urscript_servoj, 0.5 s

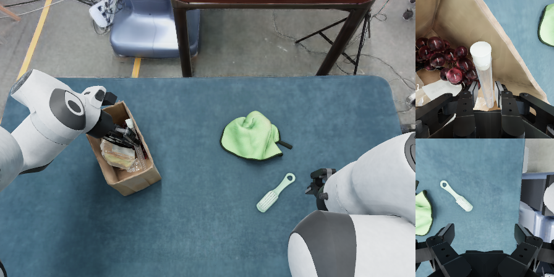R joints 0 -40 -1 -154 1 112 45, 324 -252 305, -3 2 -100, -100 2 3, 85. L joints 3 24 1 -118 -38 128 1, 562 198 104, -7 -49 -87, -22 -84 49, 26. Camera 252 -38 876, 39 0 -92, 1 -100 0
servoj([-0.0037, -0.7054, -0.0131, -2.6944, 0.0110, 1.9624, 0.7869]) # right
rq_move(0) # right
servoj([0.0550, 0.4186, 0.0124, -2.0555, -0.6708, 2.2366, 0.0103]) # left
rq_move(177) # left

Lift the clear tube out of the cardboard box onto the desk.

servoj([0.0525, 0.4106, 0.0106, -2.0690, -0.6737, 2.2463, 0.0144]) # left
